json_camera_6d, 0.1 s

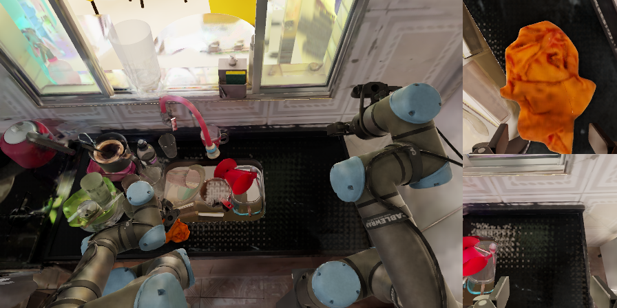R 339 -62 814, 0 9 100, 100 -2 0, 88. L -268 278 1083, 2 55 84, -44 76 -48, 88. Camera 1179, -2 -55 -84
{"right": {"position": [0.339, -0.062, 0.814], "rotation": [-0.024, -0.996, 0.088, 1.000, -0.024, 0.001], "gripper": 0.088}, "left": {"position": [-0.268, 0.278, 1.083], "rotation": [0.896, 0.360, -0.259, -0.443, 0.756, -0.481], "gripper": 0.088}}

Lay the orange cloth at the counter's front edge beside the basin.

{"right": {"position": [0.339, -0.062, 0.814], "rotation": [-0.024, -0.996, 0.088, 1.000, -0.024, 0.001], "gripper": 0.088}, "left": {"position": [-0.268, 0.280, 1.086], "rotation": [0.896, 0.361, -0.259, -0.444, 0.756, -0.481], "gripper": 0.088}}
